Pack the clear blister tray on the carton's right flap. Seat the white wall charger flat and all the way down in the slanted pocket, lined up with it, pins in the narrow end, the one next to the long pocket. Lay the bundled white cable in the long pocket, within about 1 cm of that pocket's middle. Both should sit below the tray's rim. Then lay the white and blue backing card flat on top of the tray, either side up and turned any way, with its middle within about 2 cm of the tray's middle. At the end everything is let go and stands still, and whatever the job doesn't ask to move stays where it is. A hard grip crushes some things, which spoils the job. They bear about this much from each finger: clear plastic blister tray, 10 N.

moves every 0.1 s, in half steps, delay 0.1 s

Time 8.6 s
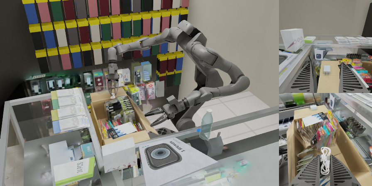C534 R447787669501580440400501500030e519728763 L512765555410530470468498595087e672722601

R466518630507498498500e504456548 L425576471498502495493
R466518630507498498500e500454540 L426576469498502493495
R452504627 L428574470498500493494
R457504618504500501500 L430568470498500495500e424552475
R469508597504498501500 L442554473499500497495
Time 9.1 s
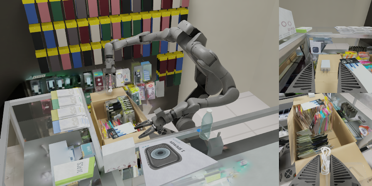C534 R440792701503583444400503499030e519721771 L495787550411537472469499595075e655736591

R471504581 L451544478499500497500
R480502556504498501500e488478504 L466530483
R482496538e488476504 L476516485
R478482513 L487502489
R484484503 L494496494
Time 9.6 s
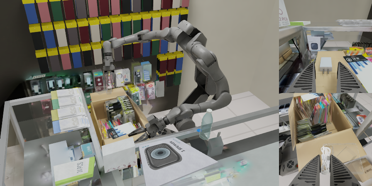C534 R436795715504584446400503498030e517718771 L488795548412538472469499595072e646742589

R492492497 L499494496
R495494496 L499496496
R495494496 L499496496
R495494496 L499496496
R497496497 L499496496
L501498498
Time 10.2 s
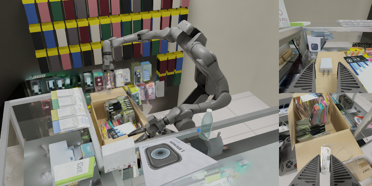C534 R436794715503584446400502498030e517717771 L488795547412538472469500595072e645742589

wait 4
R499502497 L498504499
R499506497 L496508499
R498514495 L491516497
R498520493 L484518496503502499500
R496526492503498499500e490496492 L481522495503502499495
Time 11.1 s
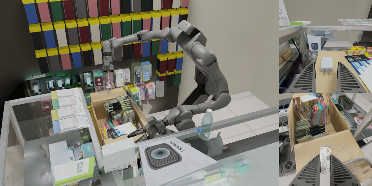C534 R435795713503584445400502498030e516718770 L486797546412538472470500595072e643743588

R498530495e488494491 L478526496500500500495
R483506488 L480524497500500500492
R493510489 L483516494502500501494
R500512494 L486510497
R501512498 L489508500
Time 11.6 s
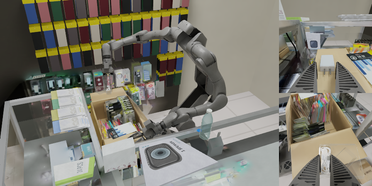C534 R435800711504584446400503497030e515718769 L483803545412539472470500595060e639744587

R502510501503500499515 L493504502499500502495
R501506503503500499515e498490506 L495500502499500502495
R501504504503500499509e498490506 L497500503500500500492
R490490503 L497500501500500500492
R495496502 L499500502500500500492
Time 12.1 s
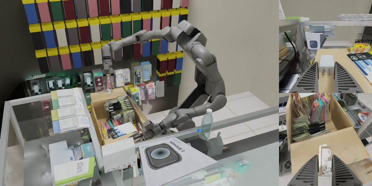C534 R435802711505585447400504497043e514717769 L482803545412538472470500595050e638745587

L499500502500500500492
R503502503 L499500502500500500495
R504502501 L500500500500500500495
R504502501 L500500500500500500506
R504502501
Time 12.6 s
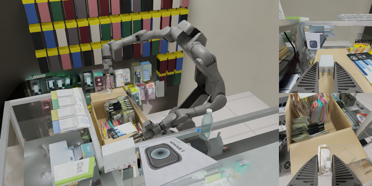C534 R435801711504585447400503497043e514717769 L482803545412538472470500595049e638745587

hold
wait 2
R500492500
R500484500
R502470490498508499500 L500492500
R503458480495514496500 L500484500
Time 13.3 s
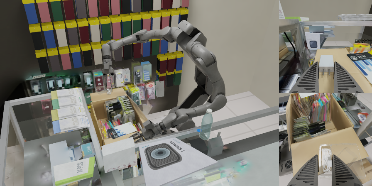C534 R435798710504584446400504499043e515715771 L482803546412538472470500595049e638745587

R511458470493522491500 L500472506498502499500
R514456456491530488500 L499466515496502499500
R522462444490540481506 L496458535492504499500
R528468436489546479506 L492454550487508500500
R533476433487550476507 L485456576482514498500
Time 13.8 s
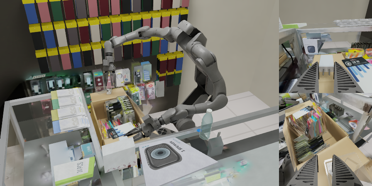C534 R438786696496578438405517527048e520711777 L479793552411536474474505596049e639744586

R535480432487552476505 L483458589475516497500
R537486433488552474506 L478462603473516499500
R539488433488550474500 L476464608471518498500
R539488433490550475506 L473464609468520499500
R538486431489550477500e532520512 L470462606468518501500e467510492
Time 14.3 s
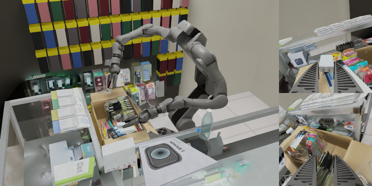C534 R445778677481571432434542562057e526709783 L473784580407532480490529595049e635744584

R533482427487552476505e534534506 L469466608470518500500e456516497
R552504427485552471500 L468466607470518500500
R542492424484550473506 L466468607468518501500
R535482421485552476505e527590467 L464470604468518501500
R531472420485550477506e522612446 L465470596470518500500
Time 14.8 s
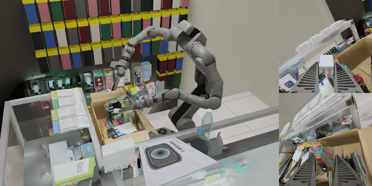C534 R450772660463569437478559578064e532718781 L466778612405529489507554584049e622747583

R541474415479548475500 L465470590472516501500
R530472428482540481500 L470476576476514502500
R516464438486534486500 L474478561480510501500
R507470456490524492500e469512463 L481486540487506502500
R498468470491516497500e457478491 L485490524491504501500
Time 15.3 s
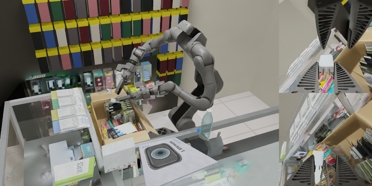C534 R460770644456569443514568572067e534737768 L461773632404527495515569571049e608750584

R484474492497510501500 L492498510
R485480499 L496498501
R496492501
hold
hold
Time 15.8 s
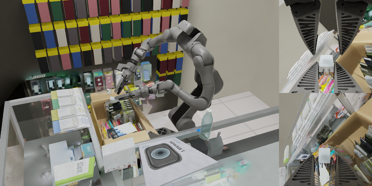C534 R458767643453568444517569570067e529735767 L460773633404527495516571569049e604751585

hold
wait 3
R497502497
R494506494
R487510489502502501500
R482512485502504501500e469486487
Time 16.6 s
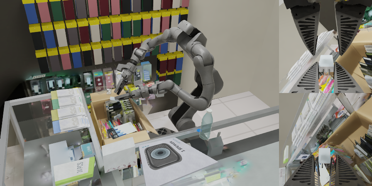C534 R459769641454569445518568571067e528735766 L460773633404527495516571569049e604751585

R468506482502506501500e466488481
R463504480
R469506480499502502495
R481512482499502502495
R488508485499500502493e478482496
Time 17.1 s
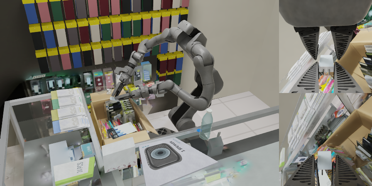C534 R453773637452570447520568571062e523734762 L460773633404527495516571569049e604751585

R491506490e473472503
R485492501499500502492
R489494500499502502492 L499496502
R497500501500500500492
R498500499500500500492
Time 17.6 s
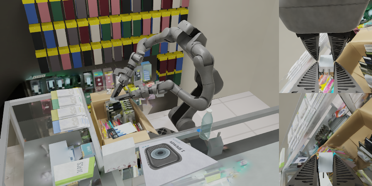C534 R452773636452570447520568571048e520731761 L460773633404527494516571569049e604751585

R498500499500500500492
R498498499500500500492
R498498499500500500495
R498500499500500500495
R498500499500500500506
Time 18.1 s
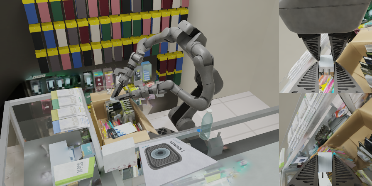C534 R452773636452570447520568571045e520731761 L460773632404527494516571569049e604750585

hold
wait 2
L501502503500502500516
L501502503500502500516
L502504501501500498510
L501504498
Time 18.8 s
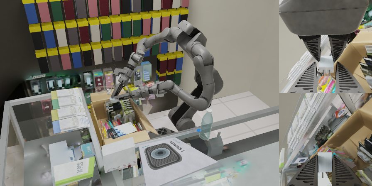C534 R452773636452570447520568571045e520731761 L459772633404526495516571569063e605750584

L501504498
hold
hold
L507498498
L515496499
R496504511504496501500 L530496498
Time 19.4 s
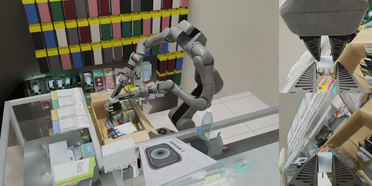C534 R452773636452570447520568571045e520729763 L461772633404527495516570569063e606750584

R492506523508492501500e483458528 L542494496502498501500
R480512550515484501500e480434544 L556488482506494500500
R462504571519478505500 L565486474511490498500
R451516599530472506500 L571488464518484496507
R448524615534466506500 L574492454525482496507
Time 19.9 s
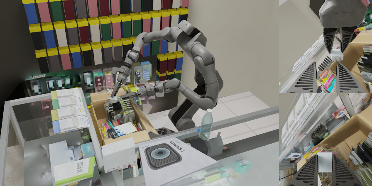C534 R448778648461577450505556582045e517719769 L473767628404527491511564576066e619749585

R442524626538462507500 L574494444531478496511
R442526630538460507500 L571494439537474497508
R445528629538458505500 L570494436540472495511
R444528631540458506500 L568492435540472495508
R446526625538458505500 L567492433540472495510
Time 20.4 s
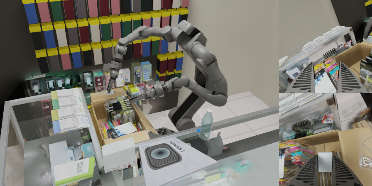C534 R435786680473590466470525592045e512708771 L489764610408534479493538592082e640747595

R448526621538458505500 L568492431542470496507e579488592
R452526616537458505500 L564496436540472495511e562492599
R456524610535460504500 L560496439538474495508
R467520592529468502500 L550496450531478496508
R473518575525474501500 L540494459524482498505
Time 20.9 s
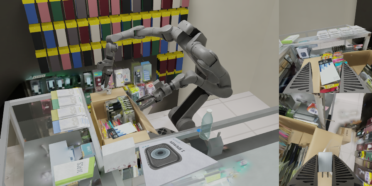C534 R423793709477596487439496579045e505705764 L503760593415544472472508596097e654745613

R480508550516482502500 L527498472518488498500
R483500528510488502500 L519500482511492498500
R488498515504494501500e496478505 L508500490506496500500
R490496503e498482506 L501498496
R485486499
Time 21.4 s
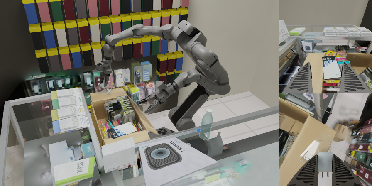C534 R421795716478597494431489571045e503702763 L507760588417547470466500594099e654745621

R494494500
hold
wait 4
R495502496
R492504493
R483504481501498503500
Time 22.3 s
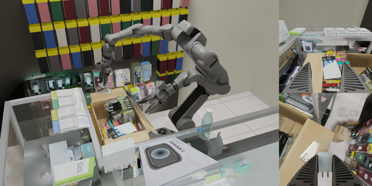C534 R420795715478597493431490572045e502701762 L507760589417547471466500594099e654745622

R475506476
R474510478503496503500e485488477
R478514479e487484483
R477500477
R487506483
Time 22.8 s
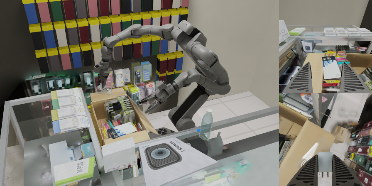C534 R415798711476597494430487571045e500700758 L507760589417547471466500594099e654745622

R500514487
R507516488
R505516491495500496500e498492499
R498516495492500493500e495486496
R484500492488500491500
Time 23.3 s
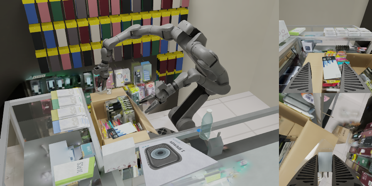C534 R416802710480597491430492571045e499700756 L507760589417547471466500594099e654745622

R483500494486498491500
R488502498488498491500
R492504499492498493500
R492502497497498497514
R494500498500500500511
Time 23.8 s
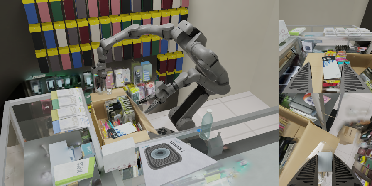C534 R414803709487598482430504571049e497699753 L507760589417547471466500594099e654745622

R498500499502500501506
hold
hold
hold
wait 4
R500492500
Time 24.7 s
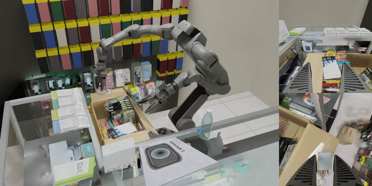C534 R414803709487598483430503571055e497699753 L507760589417547471466500594099e654745622

R500482500
R507470488494502498500
R514462478489504496500
R531458456483508489500
R543456441478512486500
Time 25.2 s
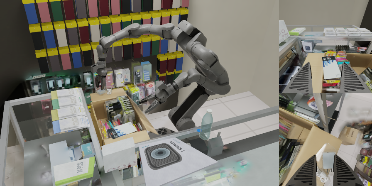C534 R418797704490597477432510572055e497698755 L507760589417547471466500594099e654745622

R558462421470516483500
R572472413465518479500
R583486413465520474494
R584488409465520474494
R582494408465520474495
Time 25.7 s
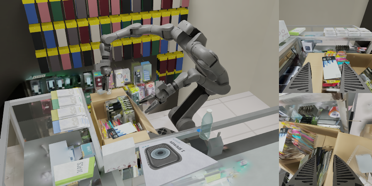C534 R435787678501585448449545573048e501700760 L507760589417547471466500594099e654745622

R581500406464520476500
R579508405466520477495
R579514405466520477500
R580520403468518478495
R582526404468518478500
